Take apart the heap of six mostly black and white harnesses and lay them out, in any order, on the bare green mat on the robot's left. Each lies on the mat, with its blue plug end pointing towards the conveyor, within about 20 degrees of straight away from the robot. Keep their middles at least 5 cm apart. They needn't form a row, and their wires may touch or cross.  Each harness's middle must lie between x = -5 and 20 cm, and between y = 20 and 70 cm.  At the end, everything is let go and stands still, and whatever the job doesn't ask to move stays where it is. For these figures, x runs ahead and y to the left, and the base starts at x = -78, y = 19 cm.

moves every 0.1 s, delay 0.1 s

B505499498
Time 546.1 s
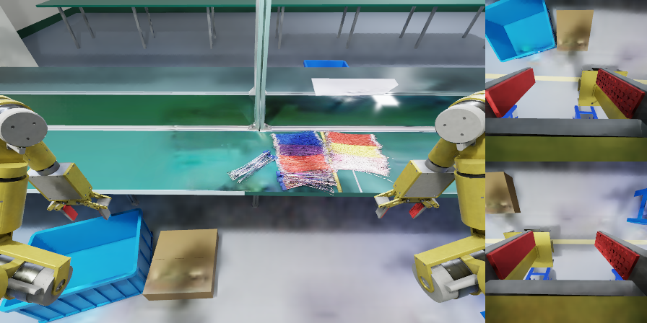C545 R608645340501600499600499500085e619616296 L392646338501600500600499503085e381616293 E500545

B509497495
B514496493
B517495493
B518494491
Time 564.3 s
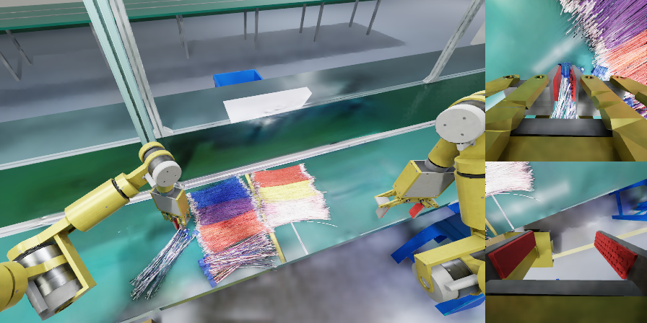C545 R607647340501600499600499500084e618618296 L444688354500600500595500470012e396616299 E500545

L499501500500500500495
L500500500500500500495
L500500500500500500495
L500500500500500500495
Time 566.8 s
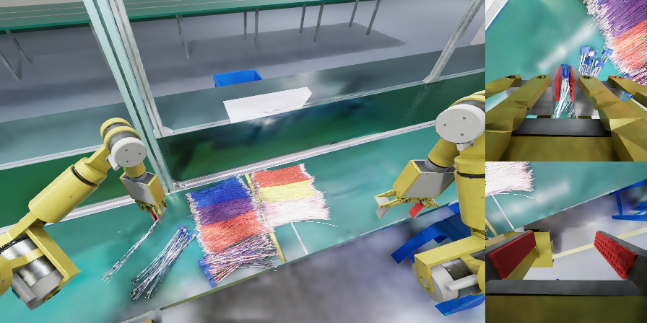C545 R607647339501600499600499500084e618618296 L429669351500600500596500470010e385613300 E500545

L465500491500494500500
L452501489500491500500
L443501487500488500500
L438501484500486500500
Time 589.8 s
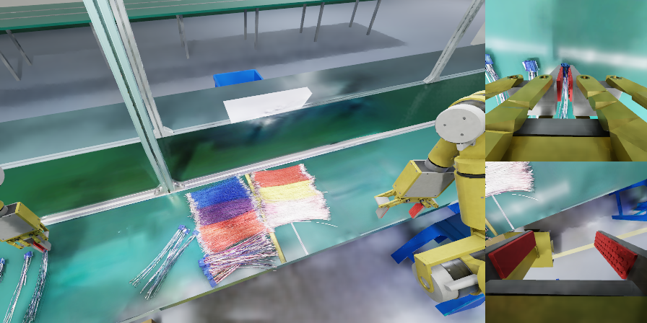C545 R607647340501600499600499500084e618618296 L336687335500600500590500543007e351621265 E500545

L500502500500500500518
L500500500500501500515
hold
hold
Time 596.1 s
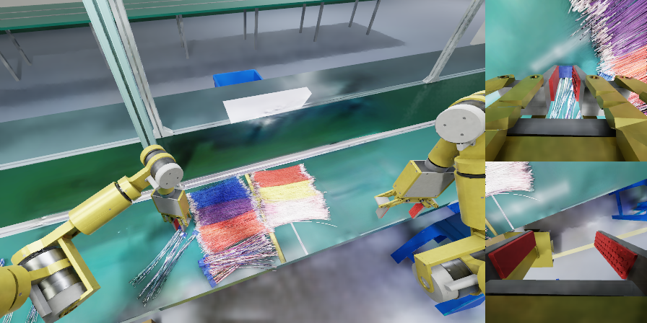C545 R607647340501600499600499500084e618618296 L443691355500600500598500479019e398618297 E500545

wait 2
L500494500
L500487501
L500478502
L500472502
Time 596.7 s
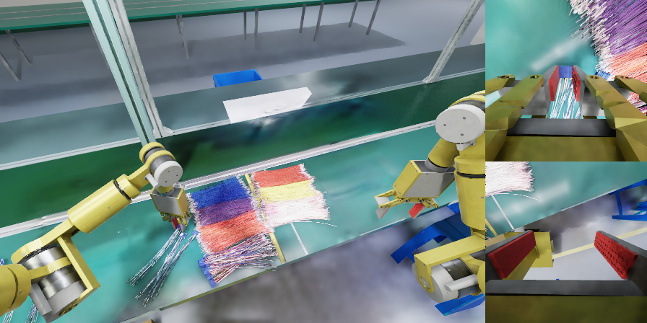C545 R607647340501600499600499500084e618618296 L443687355499600500598501479019e397617298 E500545

L494466502
L489462501
L479471498
L470482494
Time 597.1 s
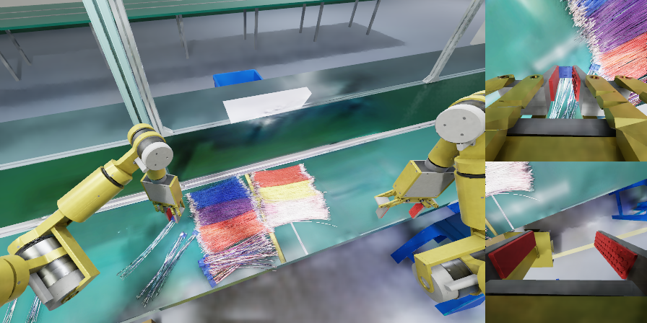C545 R607647339501600499600499500084e618618296 L439673355499600500598501479019e396614301 E500545

L473492494
L480497495
L490499497
L497500500
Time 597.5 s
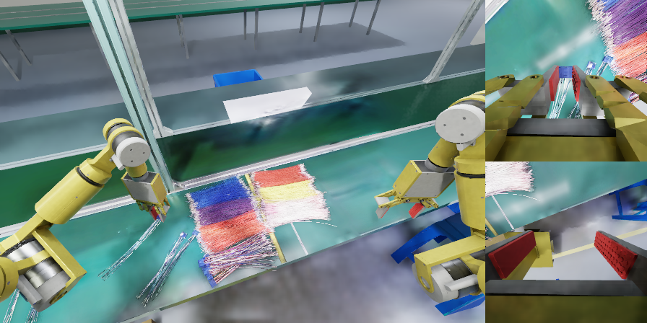C545 R607647340501600499600499500084e618618296 L430670353499600500598501480019e389614299 E500545

hold
hold
L490500498500497499500
L479500496500494499500
L462501493500488500500
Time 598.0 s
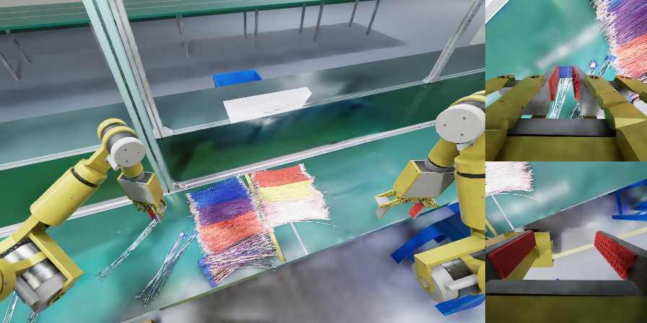C545 R607647339501600499600499500084e618618296 L427670352500600500598500482019e386615298 E500545

L451501491500483500500
L442501489499479500500
L437501488499477500500
L435501488500476500500
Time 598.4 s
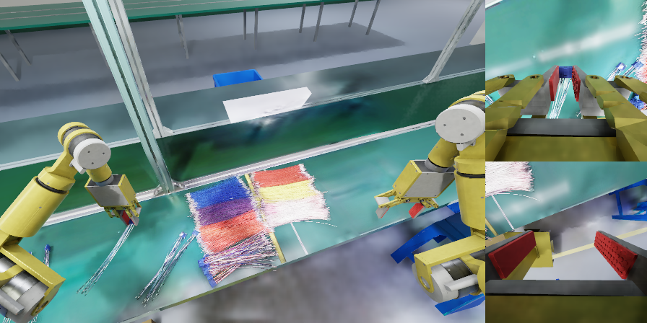C545 R607647340501600499600499500084e618618296 L405670348500600500600500509019e375619291 E500545

L435501488500475500500
L435501488500477500500
L435501488500479500500
L440510490500483500500e482503479
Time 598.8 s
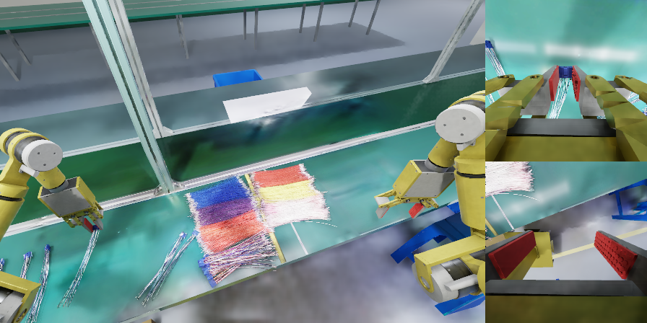C545 R607647340501600499600499500084e618618296 L378670343501600500591500542019e364621281 E500545

L445519493500487501500e485503479
L461529497499493500500
L473534499
L484532500
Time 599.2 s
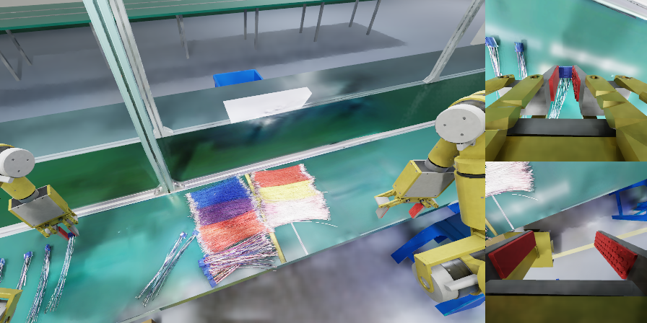C545 R607647340501600499600499500084e618618296 L358679341500600500583500555019e358622273 E500545

L491528502
L497520502
L499514501
L500507501500500500514
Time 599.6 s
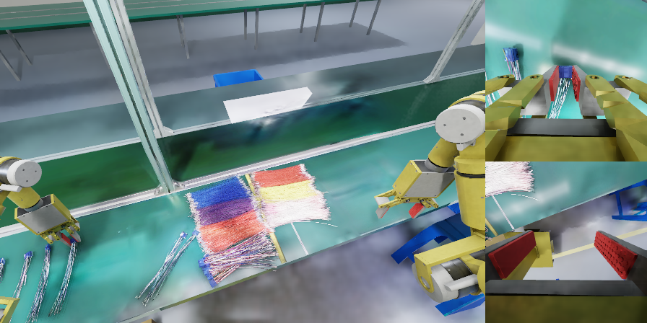C545 R607647340501600499600499500084e618618296 L355689342501600499583500556019e357623270 E500545

L500503500500500500513
L500501500500500500511
hold
hold
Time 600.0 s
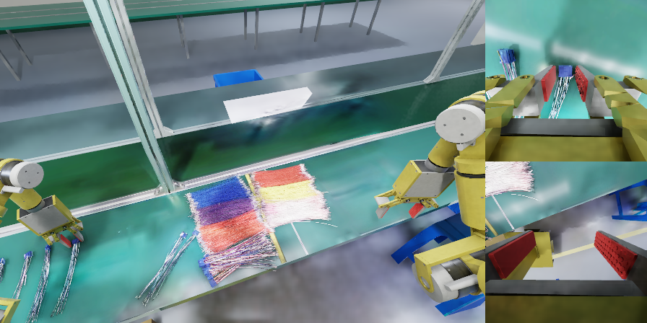C545 R607647340501600499600499500084e618618296 L355690342501600500583500556031e357623270 E500545

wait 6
L500490500
L501480500
L511468503
L519459504
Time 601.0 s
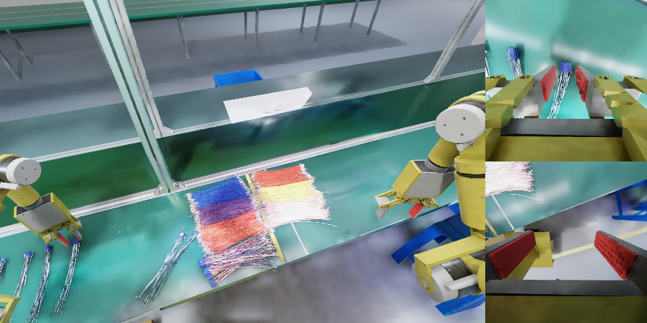C545 R607647340501600499600499500084e618618296 L356685341500600499583500556031e358622272 E500545

L537464508501507500519
L552472510501513500519
L560485510501518500515
L562494511501523500500
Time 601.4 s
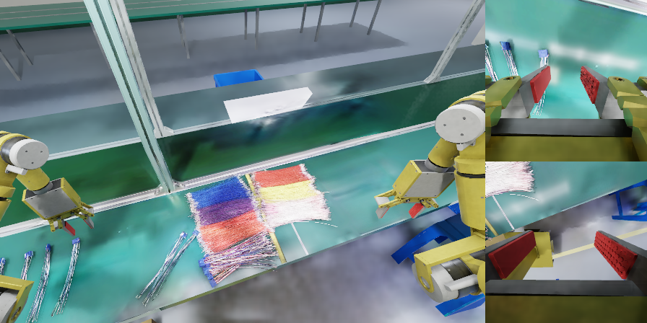C545 R607647340501600499600499500084e618618296 L373671344500600499589500545048e363620280 E500545

L563497510500527500500
L563497510500529500500
L562497509500529500500
L562497509500529500500
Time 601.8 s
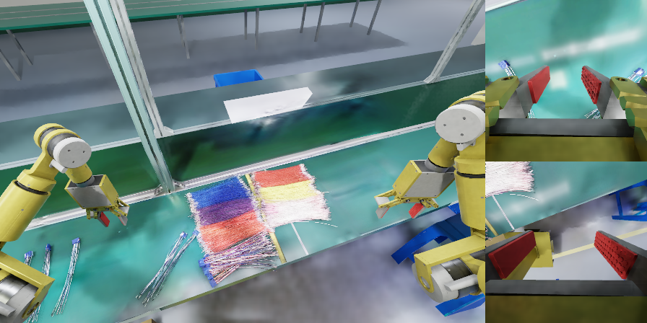C545 R607647340501600499600499500084e618618296 L399670349500600499600500506049e373618289 E500545

L563497509500527500500
L563497509500524500500
L560498509500518500500
L557500508500513500500
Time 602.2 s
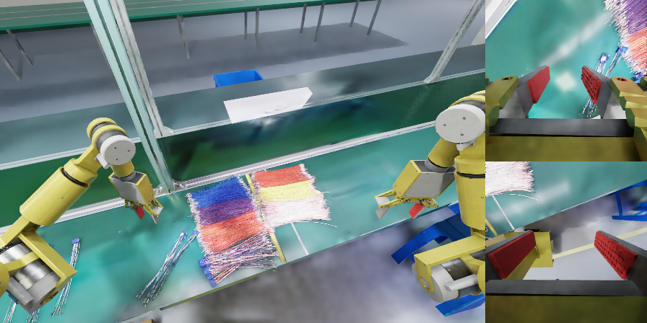C545 R607647340501600499600499500084e618618296 L425669353500600499595500469049e385614299 E500545

L549504506500507500500
L543507504
L530514500
L519519497
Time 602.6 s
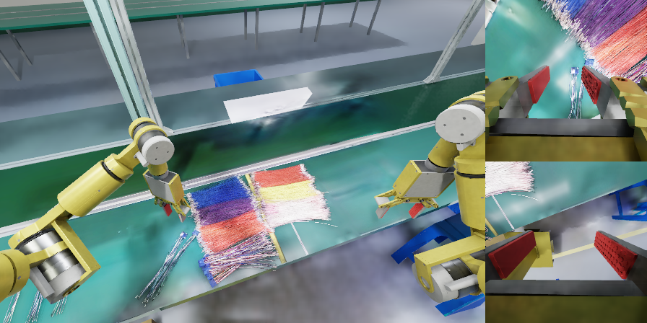C545 R607647339501600499600499500084e618618296 L445672355500600499592500460049e398611303 E500545

L508518496
L502515496
L500508498
L499502499
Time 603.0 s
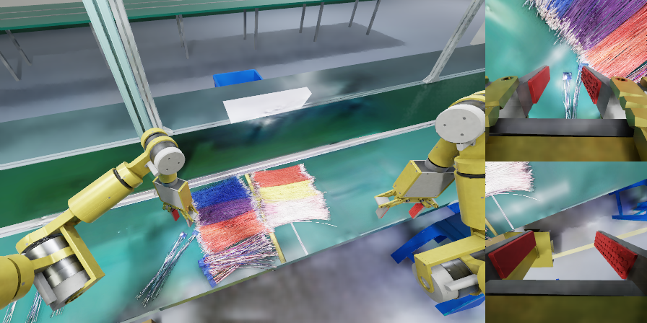C545 R607647340501600499600499500084e618618296 L448678354500600499592499460049e400613302 E500545

hold
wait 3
L498506494500501500495
L497512489500501500495
L496516486500500500495
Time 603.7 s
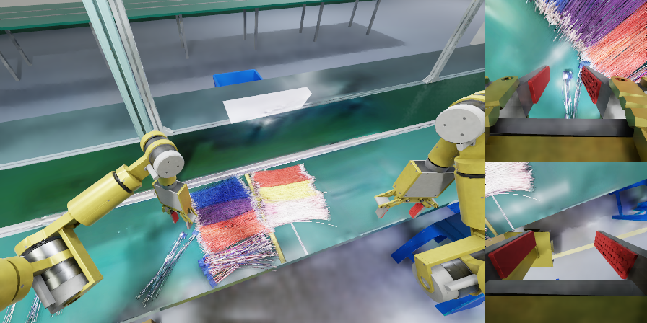C545 R607647340501600499600499500084e618618296 L447680352500600499591500460047e399615300 E500545

L496516487500500500492
L497516491500500500492
L498515495500500500492
L499513498500500500492
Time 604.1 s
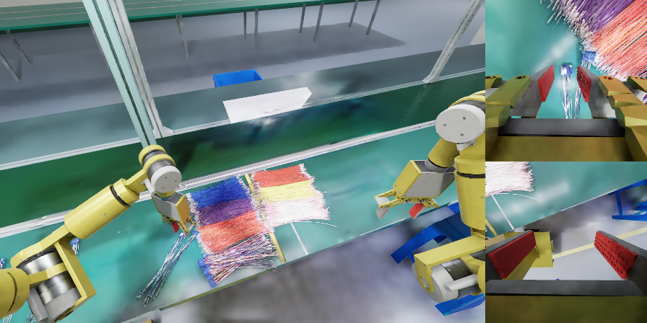C545 R607647340501600499600499500084e618618296 L446686348500600500591500460035e397619296 E500545

L500511500500500500493
L500508500500500500495
L500506499
L500503499500500500495
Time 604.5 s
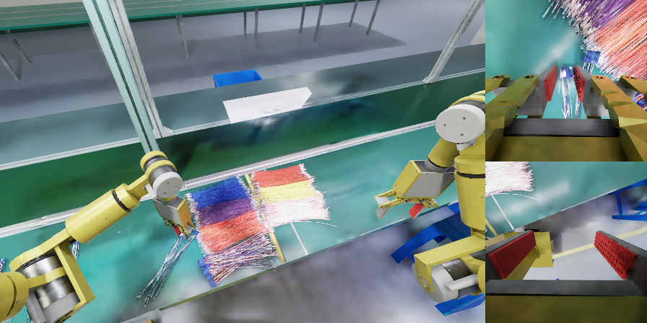C545 R607647340501600499600499500084e618618296 L446690348500600500592500460026e396620295 E500545

L500501500500500500495
L500500500500500500495
L500500500500500500492
L500500500500500500492
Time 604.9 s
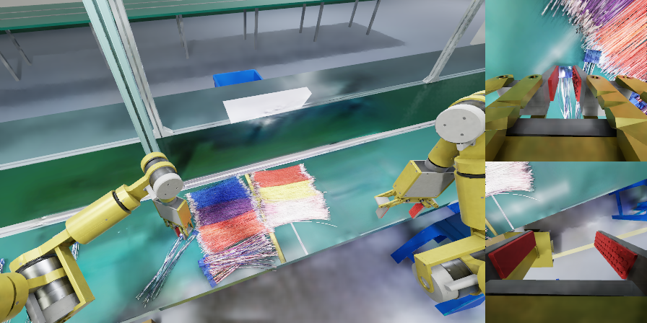C545 R607647340501600499600499500084e618618296 L446691348500600500592500460020e396621295 E500545

L500500500500500500492
L500500500500500500492
L500501500500500500495
L500500500500500500506
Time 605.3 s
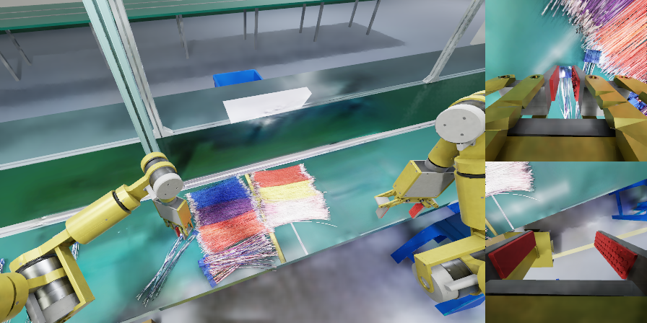C545 R607647340501600499600499500084e618618296 L446691348500600500592500460018e396621295 E500545

hold
hold
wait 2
L499494501
L499487501
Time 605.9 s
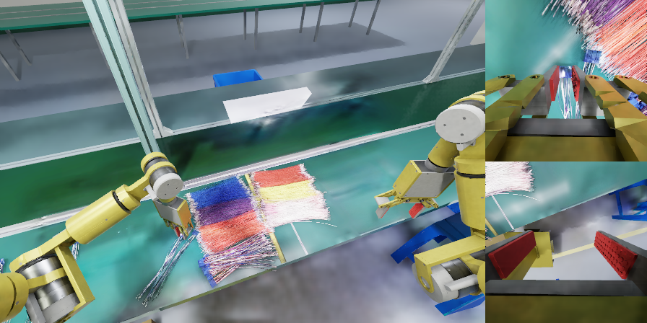C545 R607647340501600499600499500084e618618296 L446690348500600500592500460018e396620295 E500545

L500478502
L500472502
L495466501
L490462501
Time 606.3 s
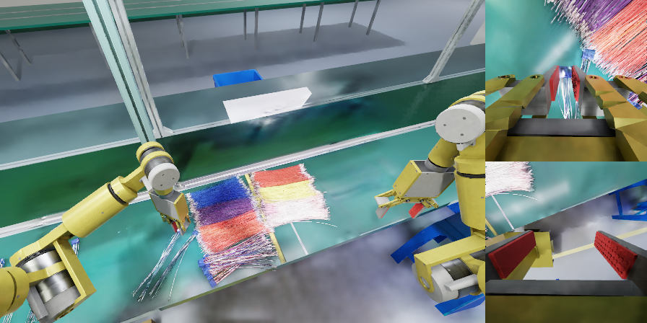C545 R607647340501600499600499500084e618618296 L445681348500600499591500459018e396618297 E500545

L479472498
L470482494
L473491494
L480497496
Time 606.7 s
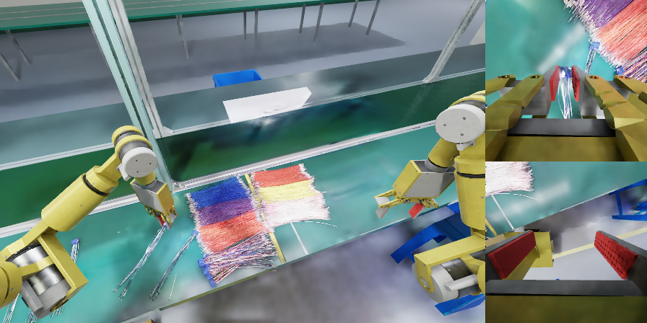C545 R607647340501600499600499500084e618618296 L436670347500600500591500460018e391616298 E500545

L490500497
L497500499
hold
hold
